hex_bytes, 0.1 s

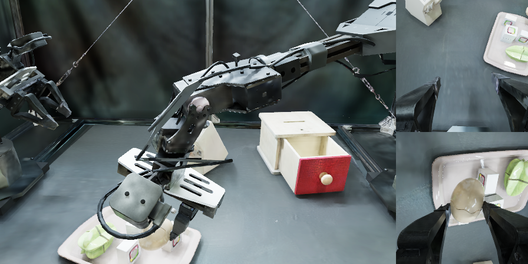R -58 331 396, -24 97 8, -89 -25 38, 38. L -285 235 619, 76 65 1, 2 -1 -100, 69. Camera 416, 0 40 92, 100 0 0

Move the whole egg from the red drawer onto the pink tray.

7FB7FA8378008008008C8800800800800800800000
